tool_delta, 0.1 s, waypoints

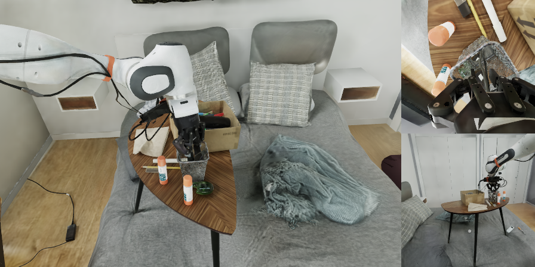R -20 556 663, 16 98 -14, 55 2 83, 35. Camera 652, 0 58 82, 100 0 0

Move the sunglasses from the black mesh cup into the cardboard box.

R500501507500500500499
